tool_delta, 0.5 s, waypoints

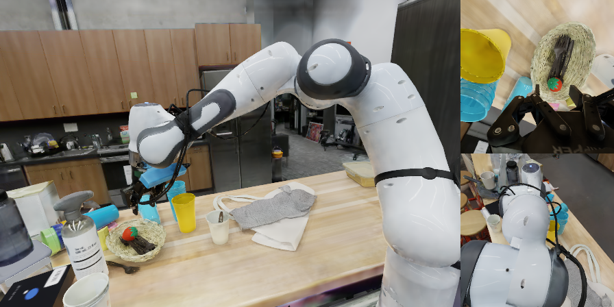R -313 328 592, -25 96 9, -55 -6 -83, 59. Camera 470, -2 27 96, 100 8 0

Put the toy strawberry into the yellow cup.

R454530543499501498499
